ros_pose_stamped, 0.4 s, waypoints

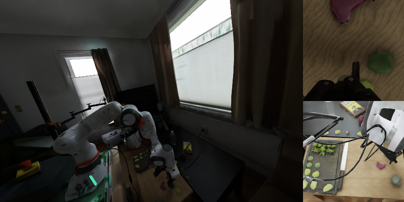R 497 -158 60, -1 0 -100, 80 60 -1, 53. Camera 255 -620 885, 37 90 -22, 89 -41 -18
pose: {position: {x: 0.4974, y: -0.1583, z: 0.0596}, orientation: {x: -0.447, y: -0.894, z: 0.004, w: 0.003}}
gripper: {position: 0.0528}

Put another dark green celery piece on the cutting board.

pose: {position: {x: 0.4971, y: -0.1618, z: 0.0410}, orientation: {x: -0.447, y: -0.894, z: 0.004, w: 0.004}}
gripper: {position: 0.0521}
